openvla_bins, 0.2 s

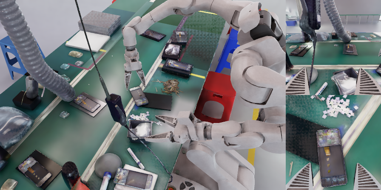R -44 -51 1404, 10 87 48, -98 18 -12, 100. L 43 146 1010, -85 1 52, 39 -65 65, 119. Camera 1020, 0 -71 -71

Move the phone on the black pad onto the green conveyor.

130 138 134 126 121 116 218 128 128 128 128 128 128 252
